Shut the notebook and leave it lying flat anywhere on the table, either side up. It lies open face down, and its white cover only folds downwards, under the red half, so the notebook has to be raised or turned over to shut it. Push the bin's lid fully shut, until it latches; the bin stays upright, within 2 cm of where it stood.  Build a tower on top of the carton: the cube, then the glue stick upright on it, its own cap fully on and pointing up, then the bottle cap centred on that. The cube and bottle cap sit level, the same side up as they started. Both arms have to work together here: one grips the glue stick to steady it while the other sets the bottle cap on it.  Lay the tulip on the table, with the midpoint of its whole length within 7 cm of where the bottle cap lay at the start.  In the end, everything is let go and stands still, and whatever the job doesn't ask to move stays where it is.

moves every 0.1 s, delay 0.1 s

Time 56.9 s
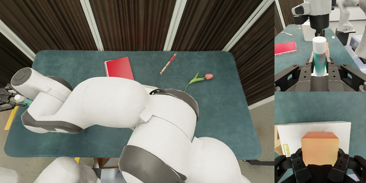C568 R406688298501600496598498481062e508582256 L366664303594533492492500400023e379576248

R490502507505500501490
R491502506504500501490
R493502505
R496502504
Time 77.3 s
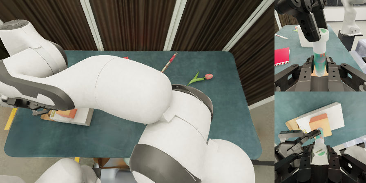C568 R403655301486595473588500453028e513577256 L403670300594533492492500400023e396563243

R499500500500500500530
R500500500500500500530
R499500500500500500530
R500499500500500500522
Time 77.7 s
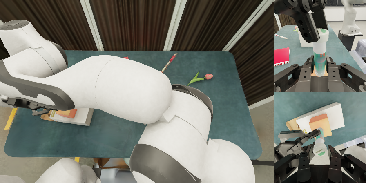C568 R403655301486595473588500453040e513577256 L403670300594533492492500400023e396563243

R500499500500500500513
R500499500500500500505
R500487500
R500475500
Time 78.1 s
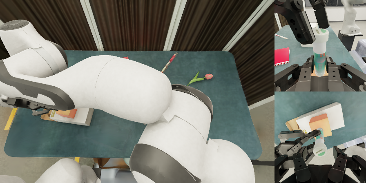C568 R403655301486595473588500453058e514577256 L403670300594533492492500400023e396563243

R512467506
R527462510500501499500
R541472514500501498500
R551483516500501497500
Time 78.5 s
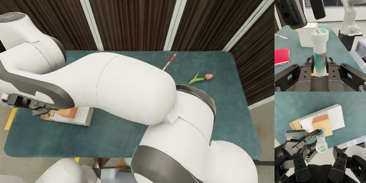C568 R404649304484596475588502452058e515576255 L403670300594533492492500400023e396563243

R556496515499501497500
R548502507498500497500
R547505504498500498500
R546506503499500499500
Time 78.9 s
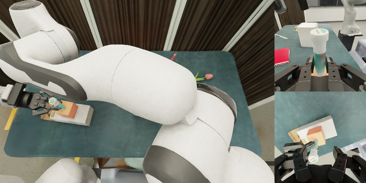C568 R417647311486597478587501450058e521572254 L403670300594533492492500400023e396563243

R548507506500501499500
R540505504
R542505505
R543506505500501501500
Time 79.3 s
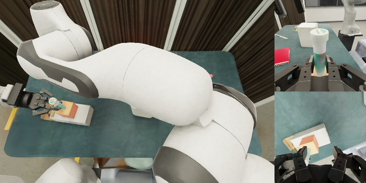C568 R428650316489597479586499449058e525569252 L403670300594533492492500400023e396563243

R546508507
R539506505500501501500
R540507505500501501500
R541507505501501500500
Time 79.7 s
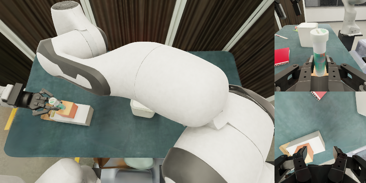C568 R439654320489597480586499448058e529566250 L403670300594533492492500400023e396563243

R545509506
R538506503
R539506504501501501500
R540507505501502501500
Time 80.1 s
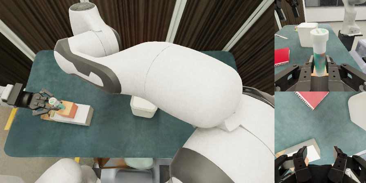C568 R450657325491598481585498447058e532564249 L403670300594533492492500400023e396563243

R544508506
R537506503
R539507503501501501500
R539508503
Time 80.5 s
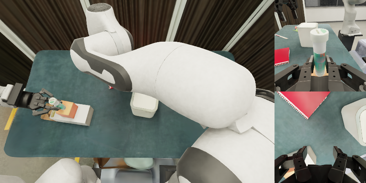C568 R462660329491598483584498446058e535563247 L403670300594533492492500400023e396563243

R543509504501502501500
R537507502
R538507503501502501500
R540508504
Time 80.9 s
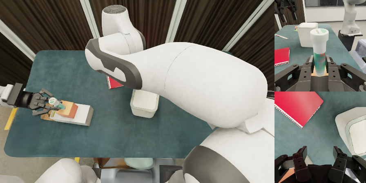C568 R473664333492598484583498444058e538562247 L403670300594533492492500400023e396563243

R543509505502501501500
R537507502
R538507502501501500500
R540508502501501500500
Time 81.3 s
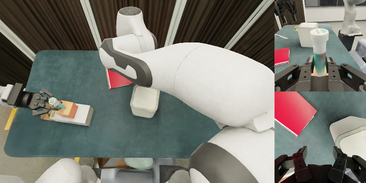C568 R484668336492599486582499443058e540561246 L403670300594533492492500400023e396563243

R544509504502501500500
R538508502
R540508502502501499500
R541509502
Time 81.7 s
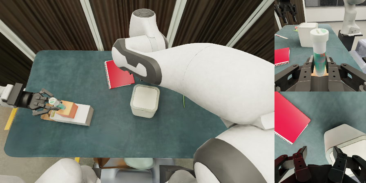C568 R495671339492599487581499442058e542561246 L403670300594533492492500400023e396563243

R545510503502500499500
R538508502
R539509501502500499500
R541511501502501499500
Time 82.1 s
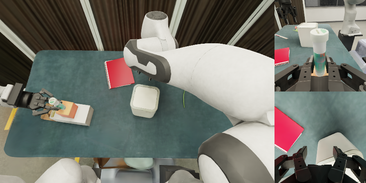C568 R506675342493599489580499441058e545561246 L403670300594533492492500400023e396563243

R544513501503501499500
R537510500
R539511499502500499500
R540512500502500499500
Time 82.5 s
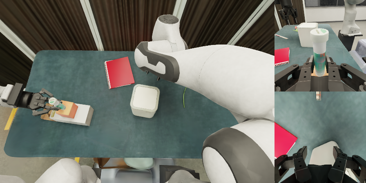C568 R517679344494599491579499439058e547561247 L403670300594533492492500400023e396563243

R544514500502501498500
R537512499
R538513500
R539515501501500500500
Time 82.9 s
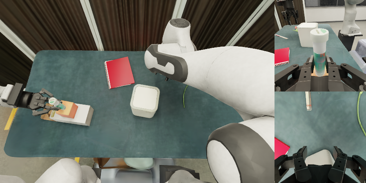C568 R529682345496600493579499438058e549561247 L403670300594533492492500400023e396563243

R543518503502500499500
R535516502
R536517501501501499500
R537517501
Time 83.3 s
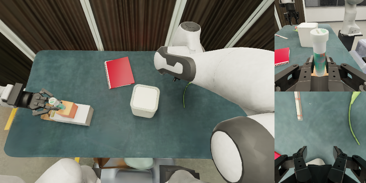C568 R540686347497600495578499437058e551562249 L403670300594533492492500400023e396563243

R540517502501501500500
R544519503502501500500
R546521503
R539519501501500499500
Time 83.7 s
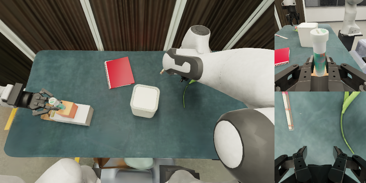C568 R552691348498600497577500436058e554563251 L403670300594533492492500400023e396563243

R538520501501501499500
R538521502
R528516502
R528517502501500500500
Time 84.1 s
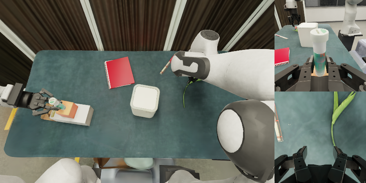C568 R564696349499600498576499435058e557565254 L403670300594533492492500400023e396563243

R525517503
R522515503501500500500
R520515503
R517515503501500500500
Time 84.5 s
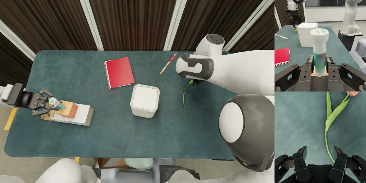C568 R570700349500600499576500435058e559567256 L403670300594533492492500400023e396563243

R515513504
R513512504
R510509504
R508508504
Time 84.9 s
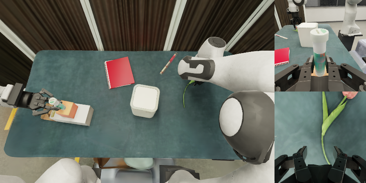C568 R574704349500600500575500434058e561568258 L403670300594533492492500400023e396563243

R507509504
R507510503500500500500
R508512503
R507510503
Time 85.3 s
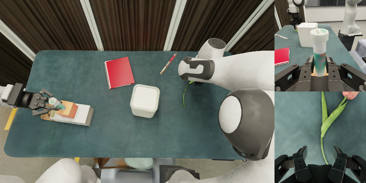C568 R575706349500600500575500434058e561569259 L403670300594533492492500400023e396563243

R506507503
R505504503
R505502503
R504501503
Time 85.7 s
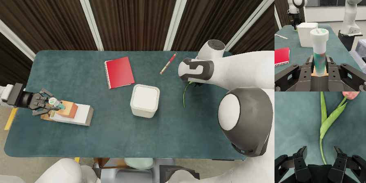C568 R575707349500600500575500434058e562570260 L403670300594533492492500400023e396563243

R503501502
hold
hold
R497500499
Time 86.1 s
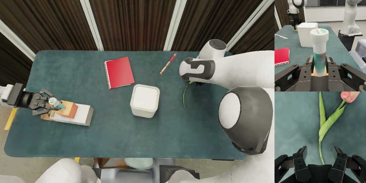C568 R577708350500600500575500434058e562570261 L403670300594533492492500400023e396563243

R497500499
R498499499
hold
hold
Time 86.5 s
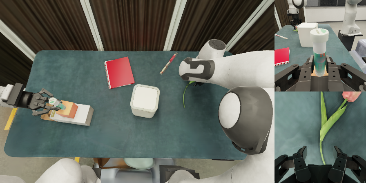C568 R576708350500600500576500434058e562571261 L403670300594533492492500400023e396563243

hold
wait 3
R498503496500500500482 L500500500500500500537
R497506493500500500482 L500500500500500500537
R498509493500500500485 L500500500500500500536
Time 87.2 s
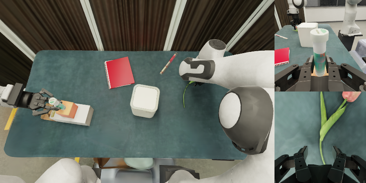C568 R576708350500600500575500434050e562571261 L403670300594533492492500400028e396563243

R498513494500500500494 L500500500500500500527
R499514496 L500500500500500500518
R499514498 L500500500500500500508
R500513499 L488500501
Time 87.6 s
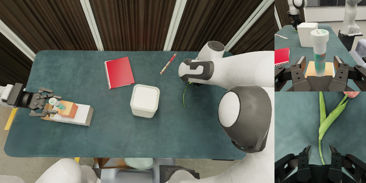C568 R576710348500600499576499434039e563571262 L403670300594533492492500400060e396563243

R500512500 L477500502
R500511501 L465500503
R500510501 L457501504
R501509501 L454500505
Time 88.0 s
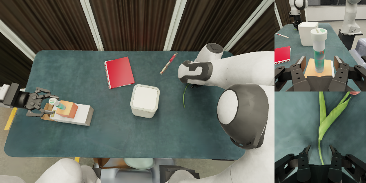C568 R576713348499600498576499435039e563573263 L398669300594535494493500400060e396564243

R501508501 L457500506
R501507502 L465500506499502498500
R501506502 L470501506499502498500
R501505502 L475501505499502498500
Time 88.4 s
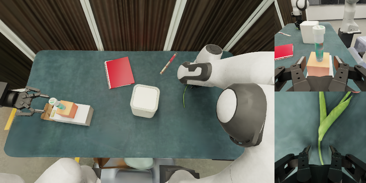C568 R576715348499600498576499435039e563573264 L388668301593535494494501400060e392566244

R501505502 L477501504499502498500
R501504502 L479501503499502498500
R501504502 L480501503
R501504502 L482501503
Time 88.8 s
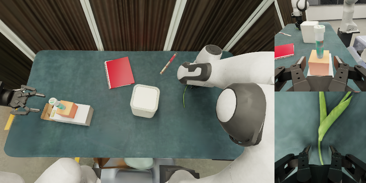C568 R576715348499600498576499435039e563574264 L384667301593535494493501400060e389567245

R501504502 L482502503
R501504501 L482502503
R501503500 L485503502
R501502499 L487503502
